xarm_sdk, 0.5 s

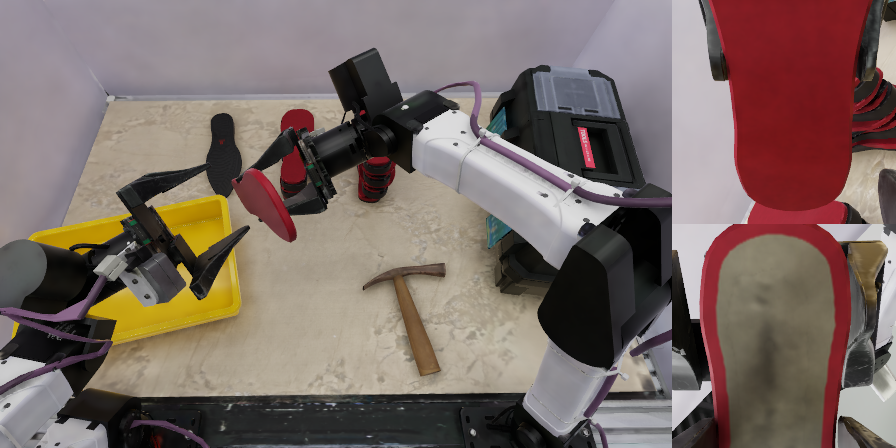R 260 87 304, -34 90 -26, -59 -42 -69, 51. L 260 137 288, 48 -86 15, -57 -44 -70, 89. Camera 0 -7 694, 49 -1 -87, -1 -100 0
right.set_servo_cartesian([260.1, 87.4, 303.8, -110.4, 42.4, 6.5])
right.set_gripper_position(480)
left.set_servo_cartesian([260.1, 137.0, 287.6, -77.8, -44.3, -159.5])
left.set_gripper_position(839)

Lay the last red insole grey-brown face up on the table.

right.set_servo_cartesian([277.8, 67.8, 267.9, -123.7, 35.6, -1.0])
right.set_gripper_position(101)
left.set_servo_cartesian([280.1, 167.9, 259.1, -80.3, -53.8, -151.3])
left.set_gripper_position(848)
